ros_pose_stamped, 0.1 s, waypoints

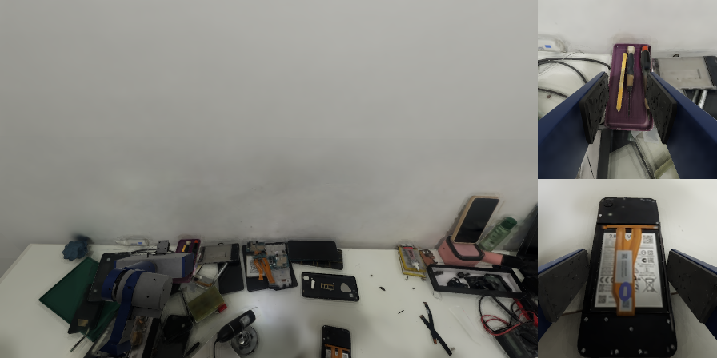R 271 -161 18, 69 -14 -71, -19 -98 0, 70. L 521 268 98, 65 4 -76, 6 -100 0, 34. Base. Camera 116 1 748, 75 0 -66, 0 -100 0
right_pose: {position: {x: 0.2711, y: -0.1610, z: 0.0180}, orientation: {x: 0.921, y: -0.088, z: 0.377, w: 0.039}}
right_gripper: {position: 0.0700}
left_pose: {position: {x: 0.5212, y: 0.2681, z: 0.0983}, orientation: {x: -0.938, y: -0.026, z: -0.345, w: 0.010}}
left_gripper: {position: 0.0339}
base: {forward: 0.0000, left: 0.0000, turn_left: 0.000}

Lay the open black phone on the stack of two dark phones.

right_pose: {position: {x: 0.2738, y: -0.1629, z: 0.0368}, orientation: {x: 0.920, y: -0.083, z: 0.381, w: 0.035}}
right_gripper: {position: 0.0578}
left_pose: {position: {x: 0.5213, y: 0.2682, z: 0.0984}, orientation: {x: -0.936, y: -0.026, z: -0.350, w: 0.007}}
left_gripper: {position: 0.0342}
